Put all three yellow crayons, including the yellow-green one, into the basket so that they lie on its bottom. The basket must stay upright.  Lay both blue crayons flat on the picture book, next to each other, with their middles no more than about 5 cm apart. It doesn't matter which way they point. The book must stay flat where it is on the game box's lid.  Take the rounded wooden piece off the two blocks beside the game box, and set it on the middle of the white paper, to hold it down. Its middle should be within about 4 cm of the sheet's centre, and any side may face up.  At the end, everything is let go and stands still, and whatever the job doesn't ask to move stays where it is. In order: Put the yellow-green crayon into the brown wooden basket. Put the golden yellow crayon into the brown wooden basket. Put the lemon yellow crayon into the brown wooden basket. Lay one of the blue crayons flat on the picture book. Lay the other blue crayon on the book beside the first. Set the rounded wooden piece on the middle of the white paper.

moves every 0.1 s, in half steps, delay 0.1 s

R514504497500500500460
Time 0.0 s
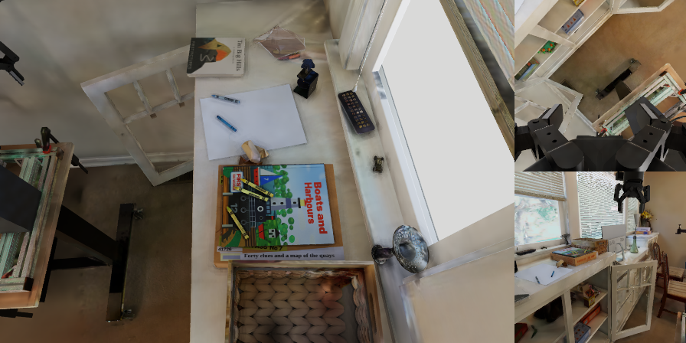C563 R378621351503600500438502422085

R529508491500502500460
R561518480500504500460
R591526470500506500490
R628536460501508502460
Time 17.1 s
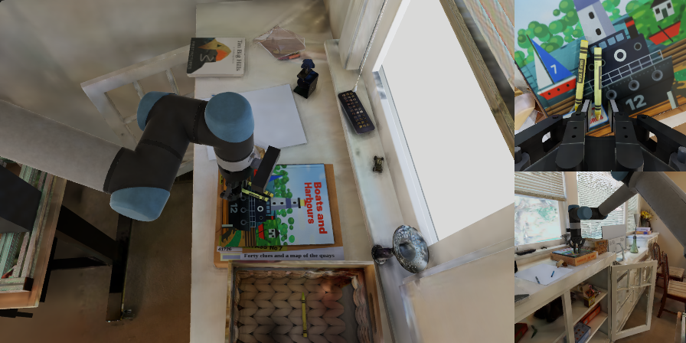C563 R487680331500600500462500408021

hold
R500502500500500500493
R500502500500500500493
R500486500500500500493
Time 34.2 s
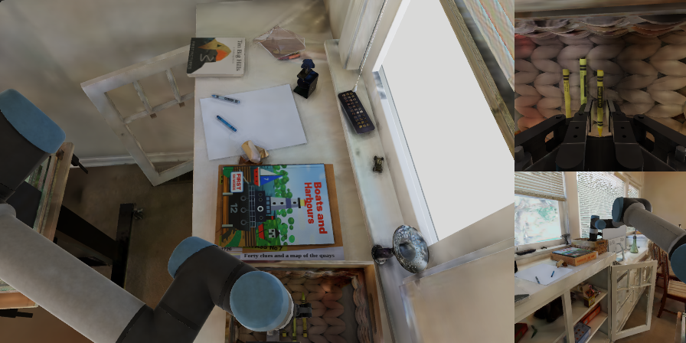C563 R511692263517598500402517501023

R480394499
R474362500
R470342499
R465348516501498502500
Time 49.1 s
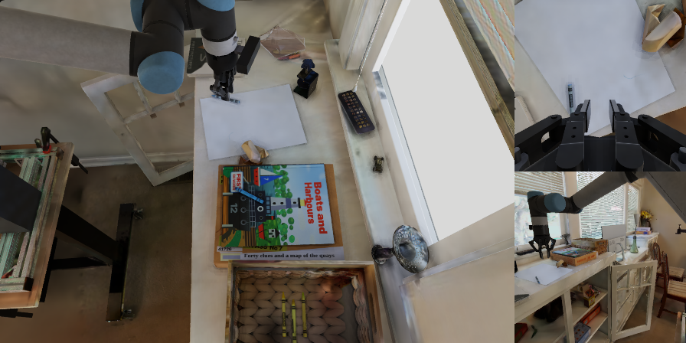C563 R476672401500600500470500405023

R479548594500494500500
R486540562
R491532538
R494524522
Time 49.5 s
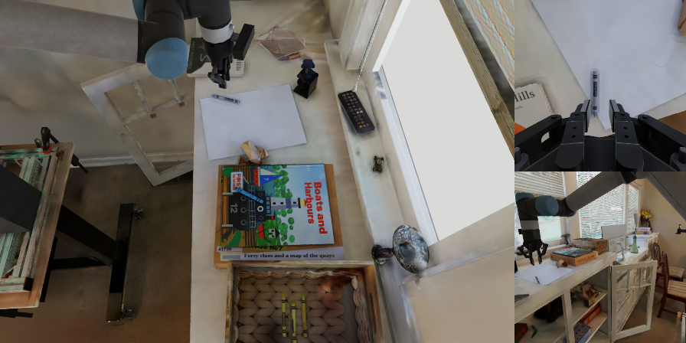C563 R474676412501600500472500404023

R496520512
R497518508
R498516505
R498514505
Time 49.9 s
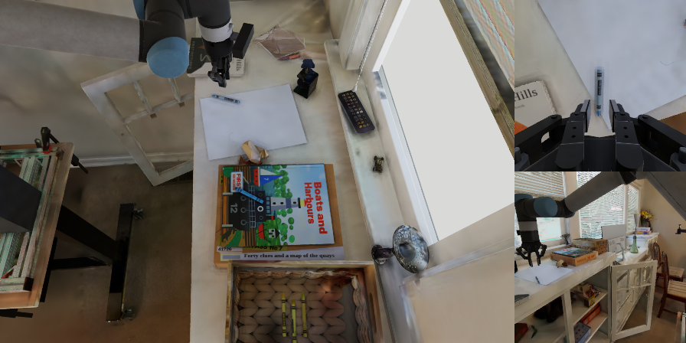C563 R474677413500600500472500404023

R499510503
R499506503
hold
hold
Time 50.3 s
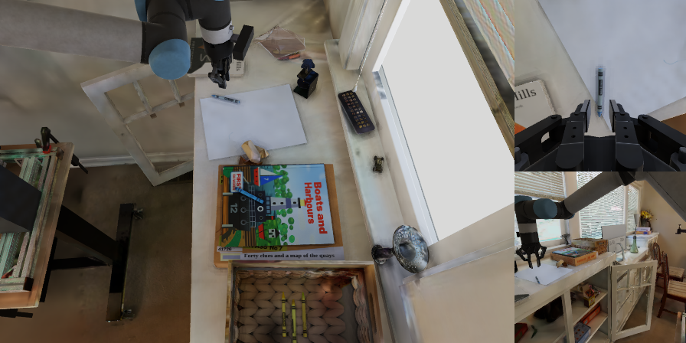C563 R473679413500600500473500404023

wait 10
R499512498
R497524499
R496554500500502500500
R494580500500504500500
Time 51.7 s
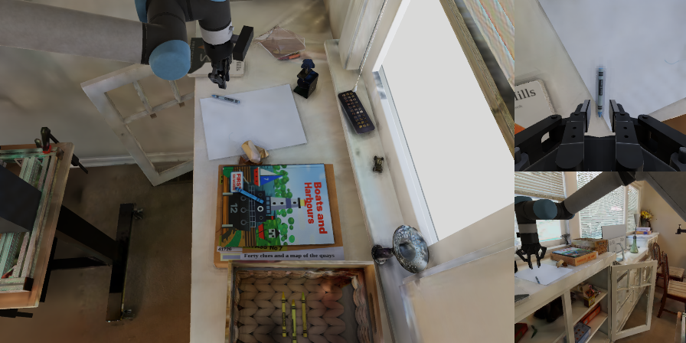C563 R473680413500600500473500404023

R494590500
R494594500
R494582500
R496570500
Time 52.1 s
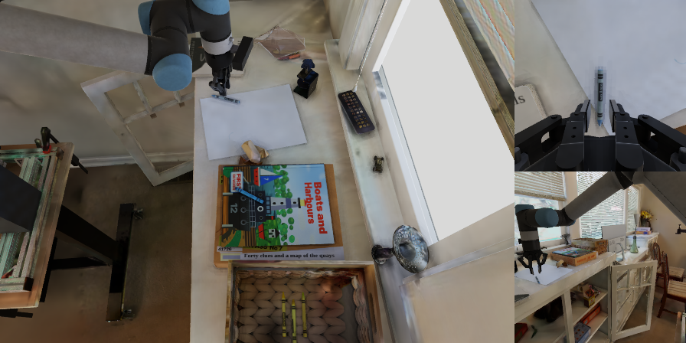C563 R473689413501600500471500404023

R496550500
R496536501
R496524501
R496518501
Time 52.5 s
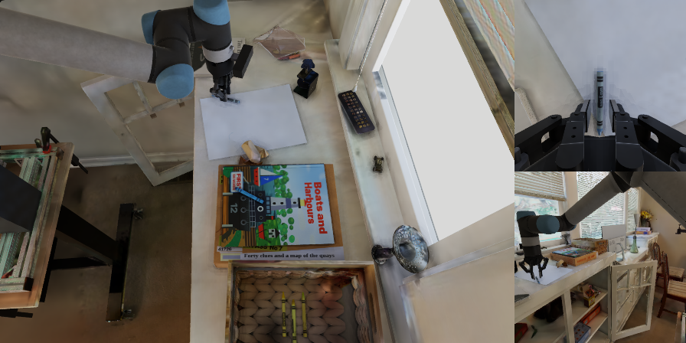C563 R473694413501600500471500404023

R496514501
R496514501
R496512501
R498510501
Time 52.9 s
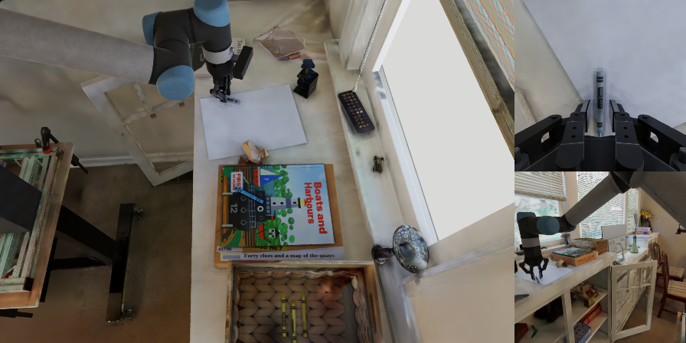C563 R473695413500600500471500404023

R498506501
hold
hold
hold
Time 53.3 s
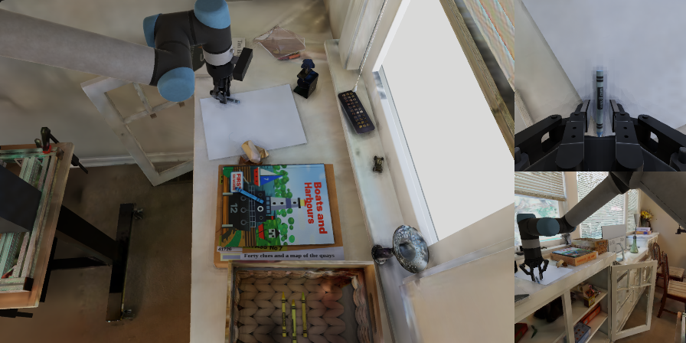C563 R472696413500600500471500404023

hold
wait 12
R500496500500502500477
R500496500500502500477
R502496499500500500477
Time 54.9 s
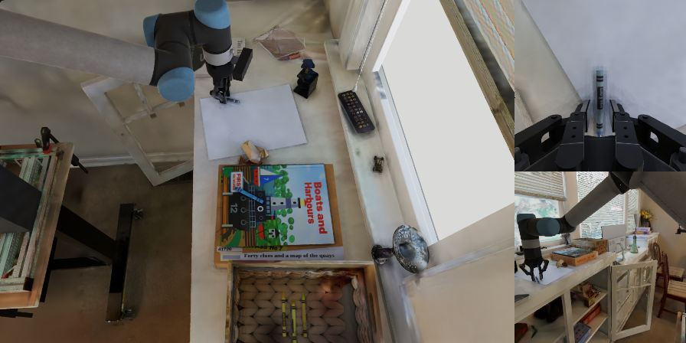C563 R472696413500600500471500404023

hold
R502498499500500500491
R502498499500500500493
R502498499500500500493
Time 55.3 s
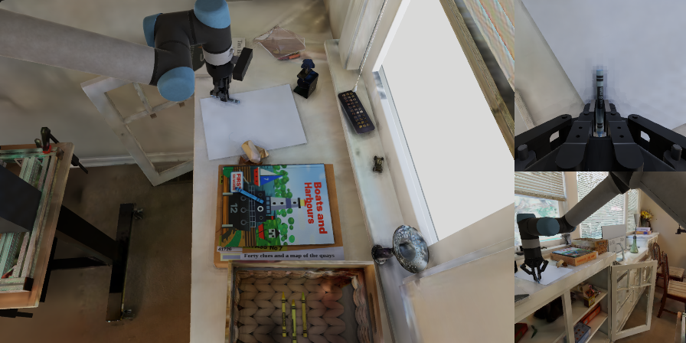C563 R472695413499600500471500404007

R502498499500500500493
R502484499
R502470499
R504448488
R506432476500502500493
R511424452
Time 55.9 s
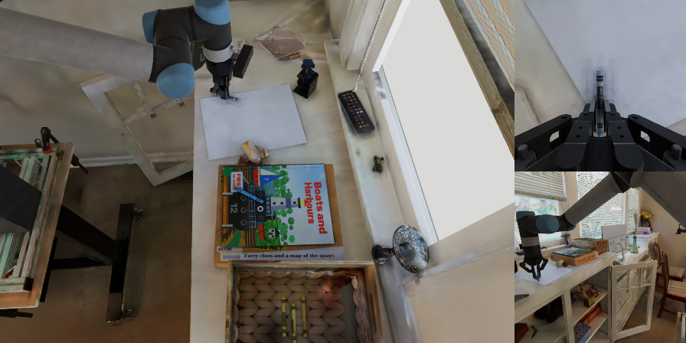C563 R473691413499600500471500404007

R518420432500506500493
R525426406500508500493
R530432387500510500493
R539438360500512500493
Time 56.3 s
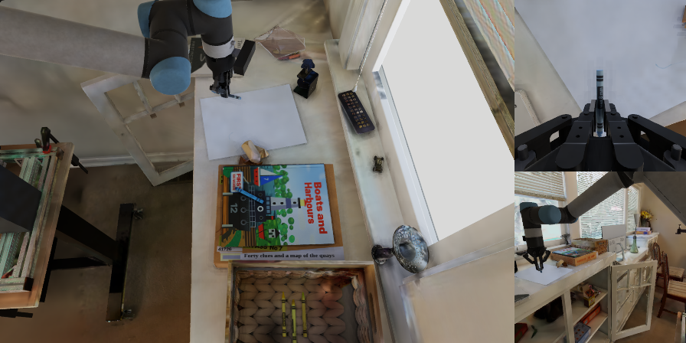C563 R475682404499600500468500405007

R545442336500514500493
R551450319500516500493
R554456304500518500493
R555466297500518500493
